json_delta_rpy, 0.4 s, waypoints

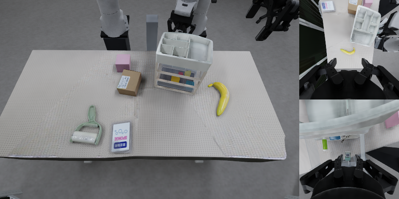R 217 121 125, 9 -5 -99, -34 -94 2, 43. L 485 258 395, 0 0 -100, -100 3 0, 85. Camera 841 -27 659, -45 0 -89, 0 100 0

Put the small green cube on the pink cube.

{"right": {"position": {"x": 1.9, "y": 3.5, "z": -25.8}, "rotation": {"roll": 1.6, "pitch": 0.4, "yaw": 1.4}}, "left": {"position": {"x": -0.1, "y": -0.1, "z": -0.1}}}
